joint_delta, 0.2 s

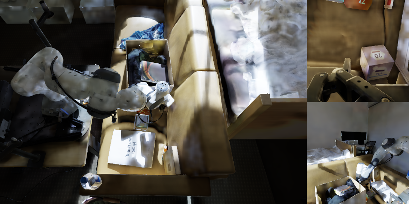R joints -29 79 32 -96 -64 154 38, 568 107 -233, -1 16 -99, -8 98 16, 88. Camera 508 -536 1063, 1 46 -89, 100 -2 0

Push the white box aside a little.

R542509505505495505539500
